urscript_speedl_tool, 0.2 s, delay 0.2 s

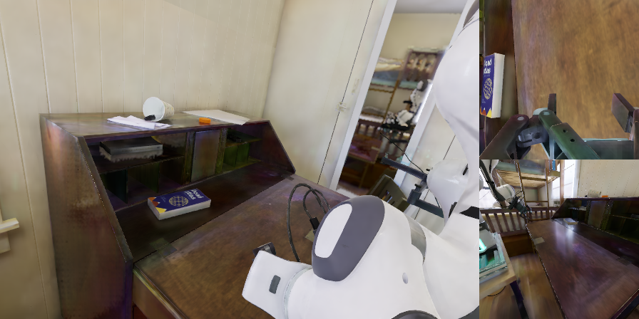R 111 377 379, -14 60 79, 46 74 -48, 61. Camera 448, 5 33 94, 99 -16 0

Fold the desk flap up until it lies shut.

speedl(in_tool([0.001, 0.117, -0.079, 0.65, -0.11, 0.24]), a=5)
rq_move(79)
